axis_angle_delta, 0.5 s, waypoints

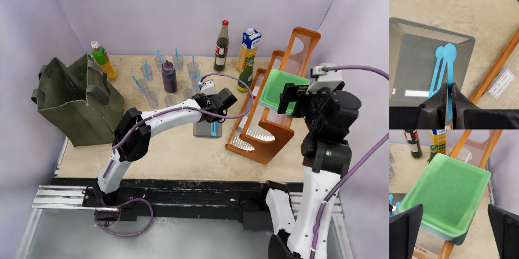R 254 -335 369, 97 -3 -24, 0 -100 9, 90. L 346 -110 96, 64 -7 -76, 21 -94 27, 6. Camera -144 -34 890, 46 1 -89, 2 -100 0

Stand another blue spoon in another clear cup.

right position: 0.0 0.0 0.0; rotation: 0.12 -0.93 0.36 0.1
left position: 0.4 3.4 3.2; rotation: 0.59 0.03 -0.81 24.0; gripper: 0.0
